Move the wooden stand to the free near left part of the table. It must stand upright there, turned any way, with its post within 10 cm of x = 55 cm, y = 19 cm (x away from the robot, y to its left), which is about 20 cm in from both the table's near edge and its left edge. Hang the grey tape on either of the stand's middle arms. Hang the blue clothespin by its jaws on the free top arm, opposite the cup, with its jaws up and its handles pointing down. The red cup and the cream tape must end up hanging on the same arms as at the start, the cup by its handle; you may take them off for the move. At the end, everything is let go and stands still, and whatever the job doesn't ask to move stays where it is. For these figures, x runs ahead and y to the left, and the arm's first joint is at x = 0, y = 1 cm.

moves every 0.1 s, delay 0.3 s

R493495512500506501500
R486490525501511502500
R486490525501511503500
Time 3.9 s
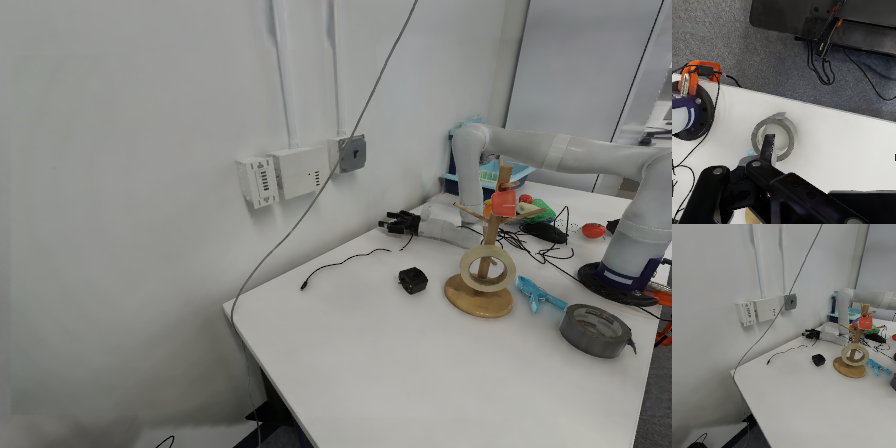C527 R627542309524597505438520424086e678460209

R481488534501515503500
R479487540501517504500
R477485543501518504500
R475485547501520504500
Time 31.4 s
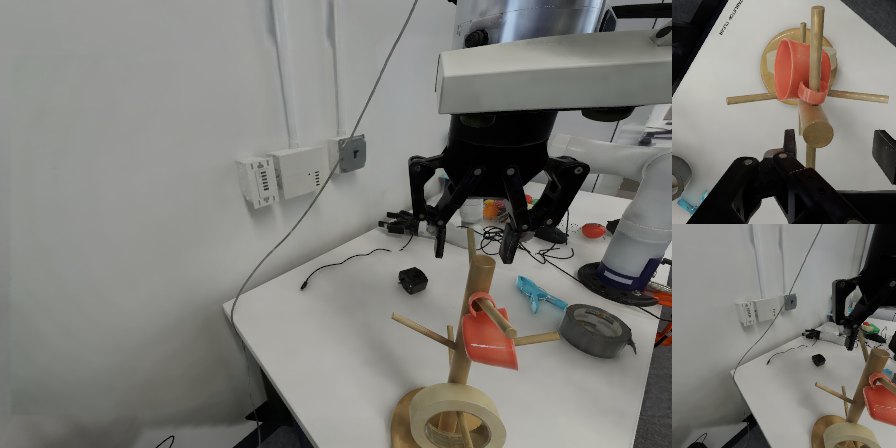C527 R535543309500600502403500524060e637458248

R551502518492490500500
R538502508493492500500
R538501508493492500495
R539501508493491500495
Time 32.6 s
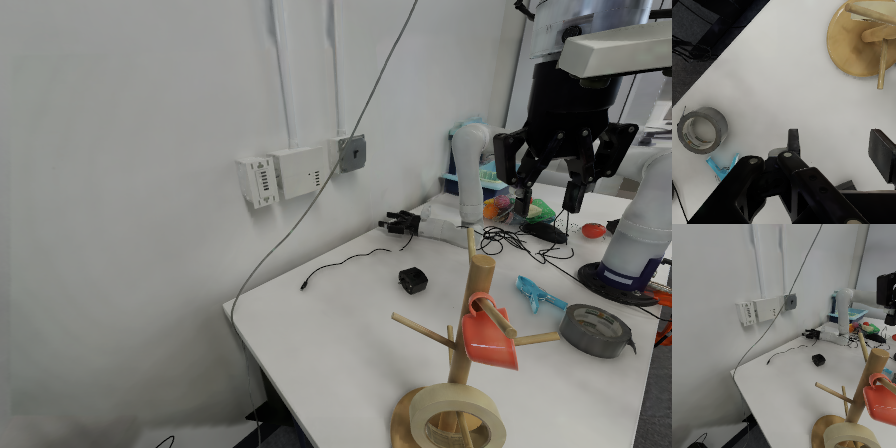C527 R566544328505600493400505507054e646455247

R539514510493490501500
R531511506494492501500
R531514508494492502500
R531519510493491502500
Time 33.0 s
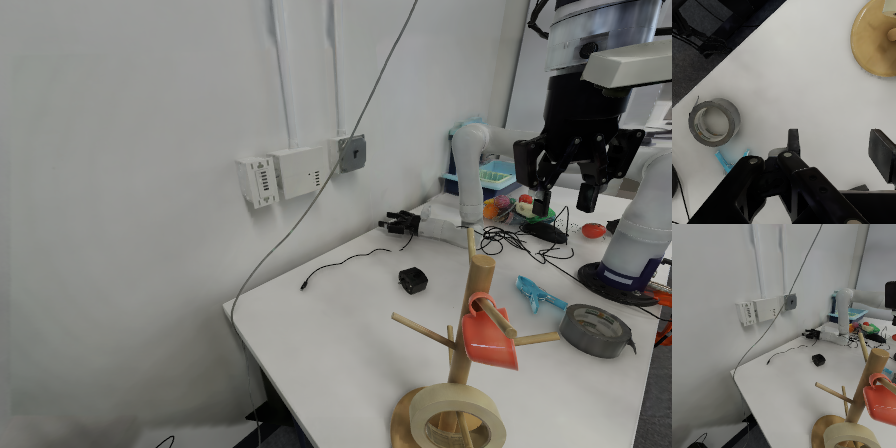C527 R578548333506599490400506500054e647455248

R534524513493490501500
R526520511494493502500
R524524512494492502500
R524527514495492502500
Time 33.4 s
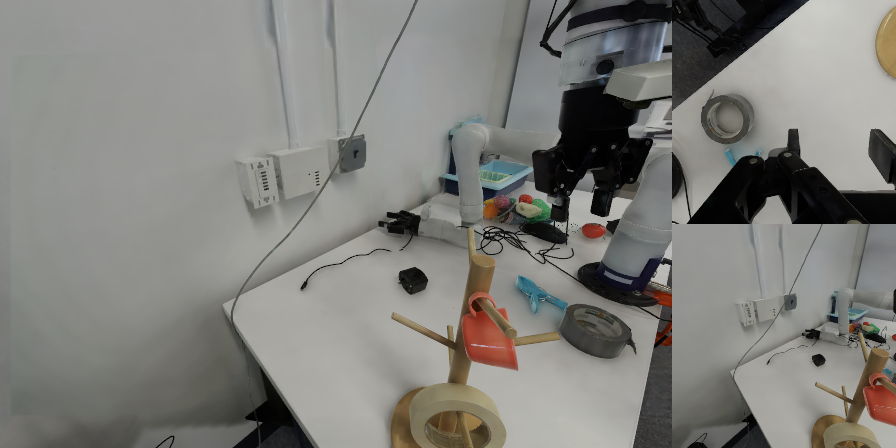C527 R588552336507599486400506493054e648456249

R526532516495491502500
R521526513496492502500
R521529514496492502500
R522531514496492502500
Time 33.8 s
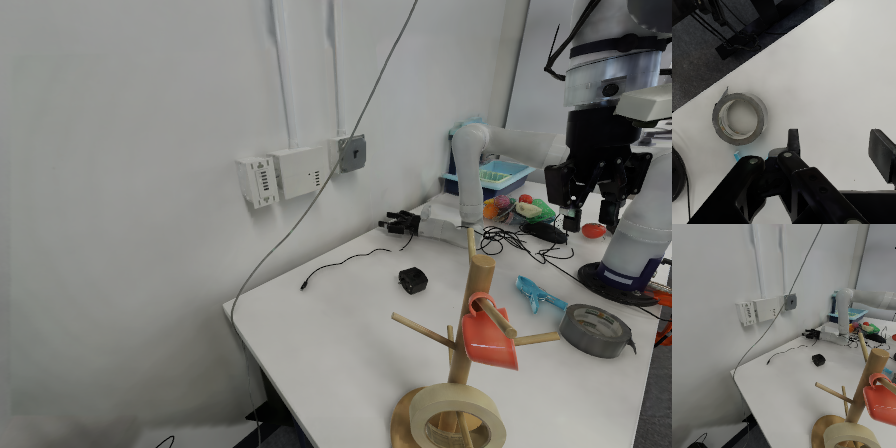C527 R595559339509598482401506487054e647456253

R525536516496491502500
R520529513496492502500
R521530514496492501500
R522532515496492501500
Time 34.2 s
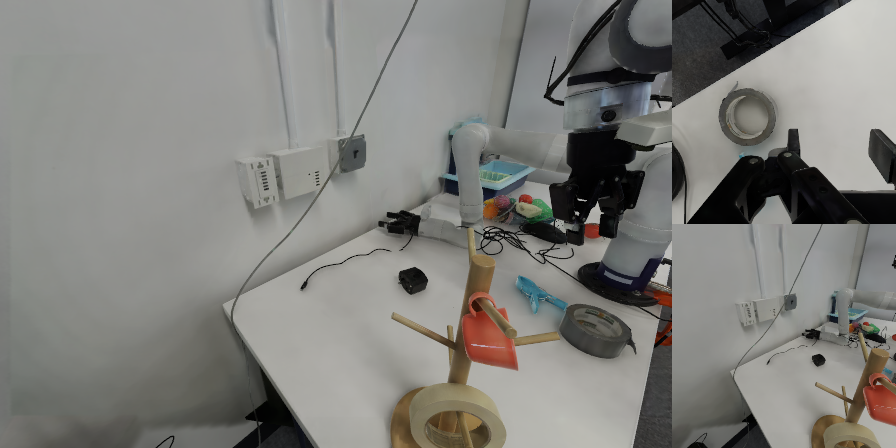C527 R601566342510597479402506482054e646458256

R525536517496491501500
R521529515497492501500
R522531515497492501500
R523532516497492501500
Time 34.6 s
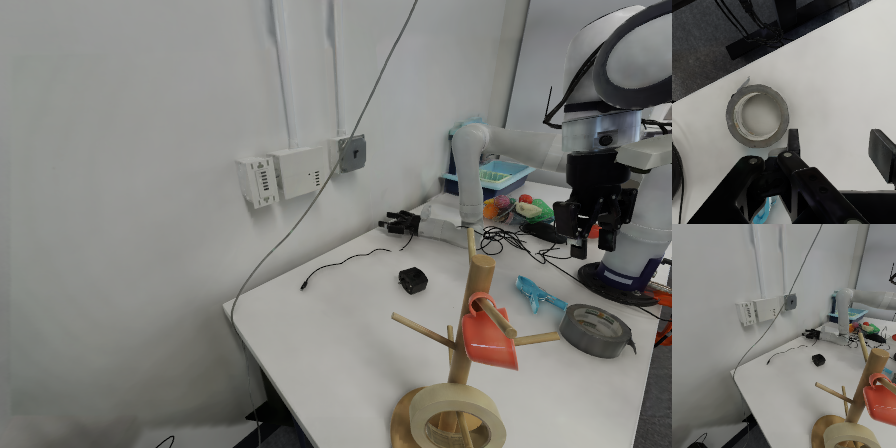C527 R607575345511597477403505476054e644460261

R526535518496491501500
R521528516497492501500
R522530517497492501500
R523532519497492501500
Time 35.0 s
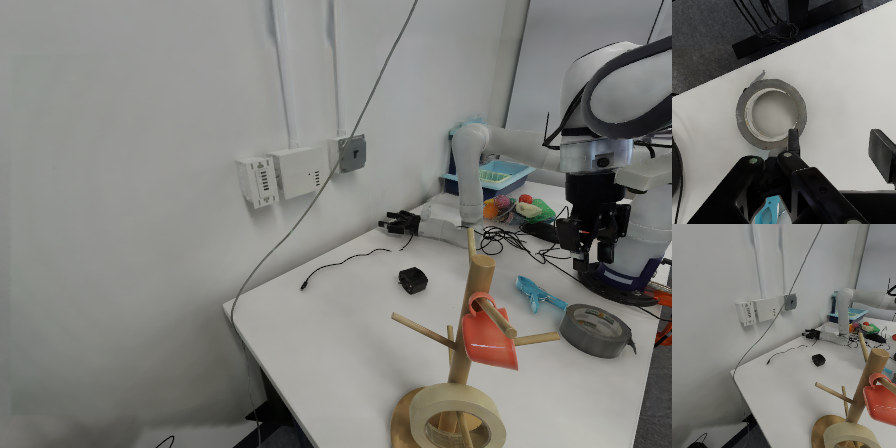C527 R614585348513596474405505470054e642462268

R526535521496491501500
R521528519497492501500
R522530520496492501500
R521531521497492501500
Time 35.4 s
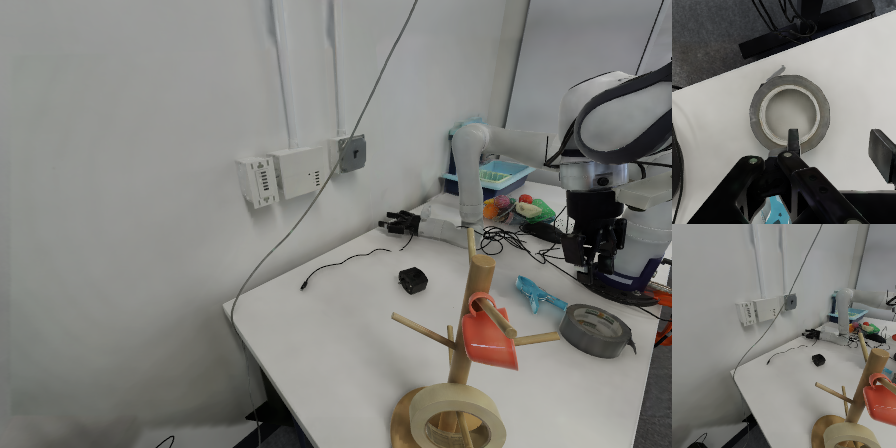C527 R621594351515595472407504464054e641466273

R522531521497492501500
R521529520497493501500
R519526518497493501500
R516521517497494501500
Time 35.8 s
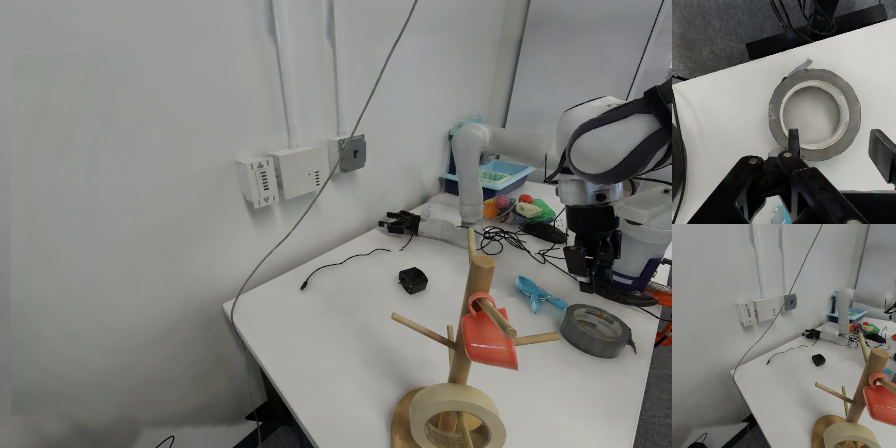C527 R627603354517594470409503459054e640470280

R513517515498494501500
R511514514498495501500
R510512512499495501500
R509511512499496501500
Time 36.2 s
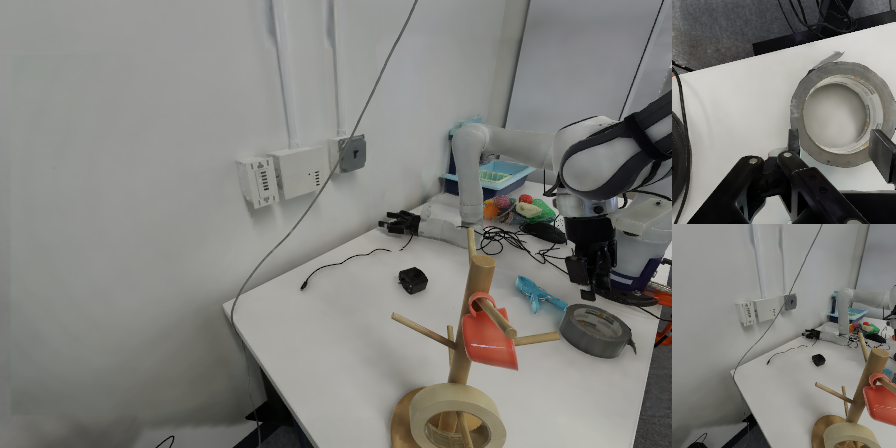C527 R631609357518593469411502455054e639474285

R509510511499496501500
R510510511499496502500
R510509511499496502500
R508507510499497502500
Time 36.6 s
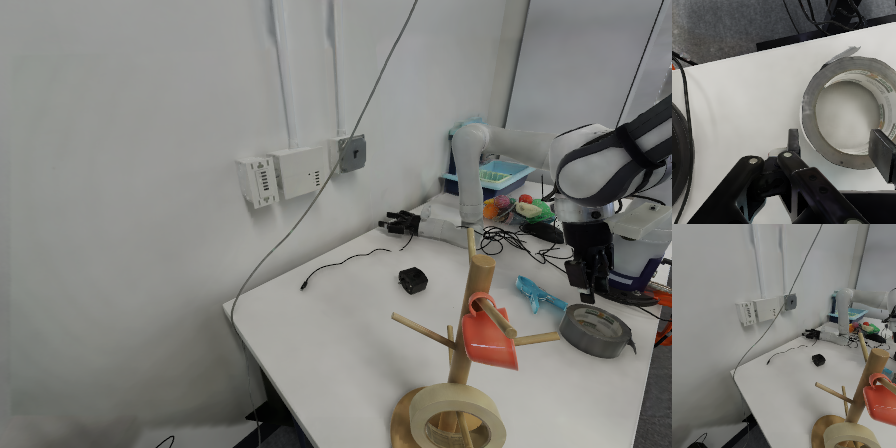C527 R633612358519593468411502454054e639476287

R506505509499497501500
R504503508499497501500
R504503507499497501500
R504502506
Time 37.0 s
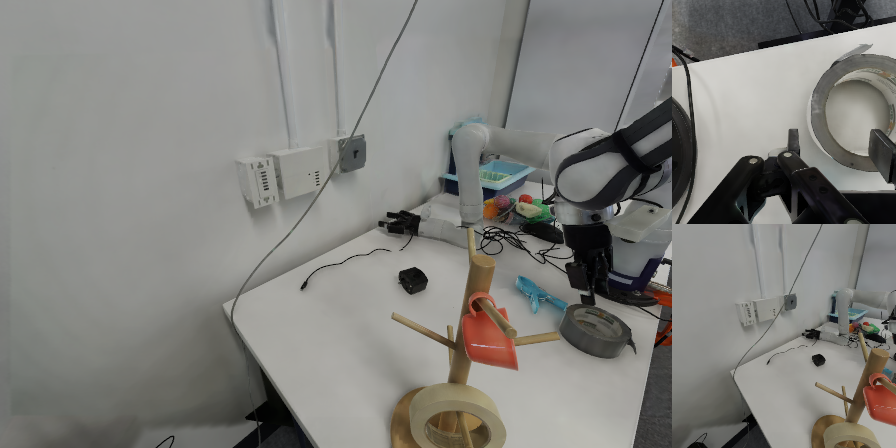C527 R634614359519593468412502453054e639477288

R504502506
R504502505
R503501503
R502500501
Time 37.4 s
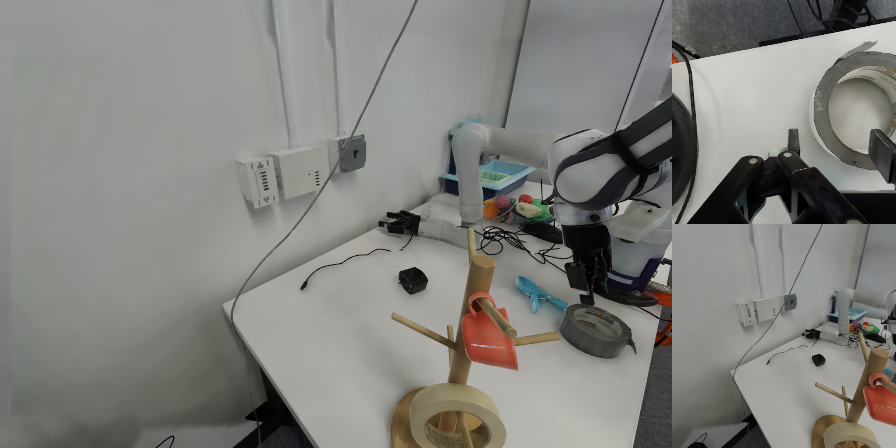C527 R635614360520593468413502451054e639478289

hold
R499499498
R499498498
R499499498
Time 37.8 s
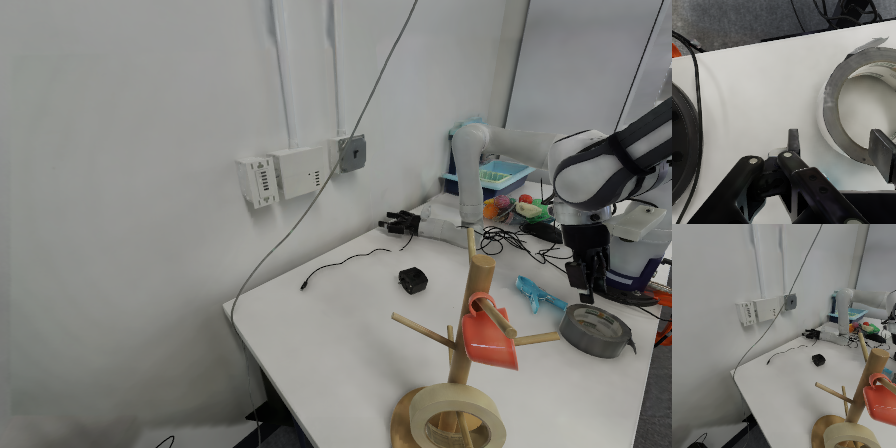C527 R636615361519593468413501450054e639479290

R499499498
R498499498
R498499499
R498499499
hold
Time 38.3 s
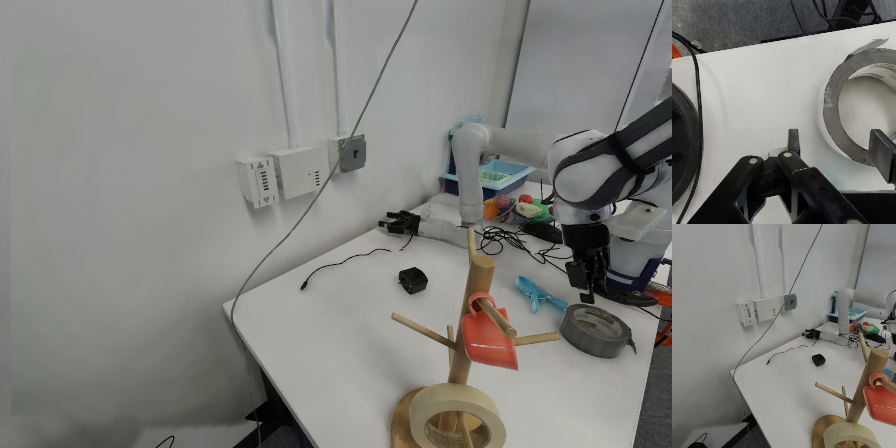C527 R636615361519593468413501450054e639479290

hold
R502508493
R505514489
R508519486
R507518488
R506519491
R505517494
R505516495503501501500
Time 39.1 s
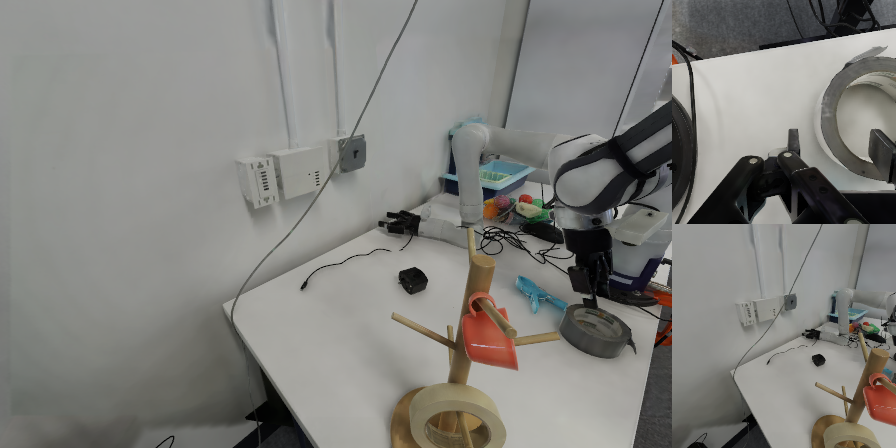C527 R637618358520592466413500450054e639479290

R505515496503501501500
R505515496503501501500
R504514497
R504514497
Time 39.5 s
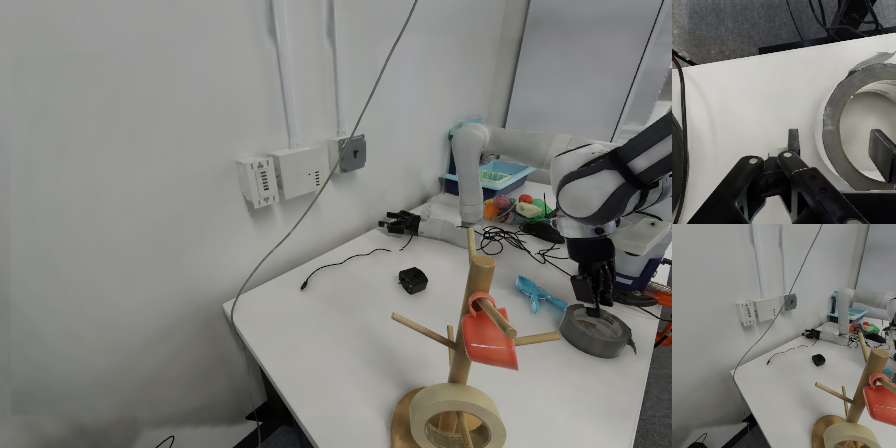C527 R638621356520592466413500450054e638480291

R504512498
R503510499
R503507499
R502506500
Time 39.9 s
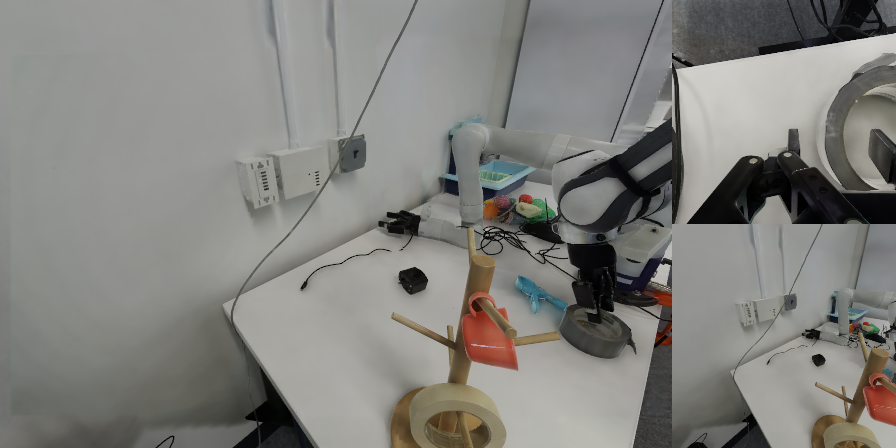C527 R638623355520592466414501450054e638481291

R502505500
R502505500
R502504499
R501502498
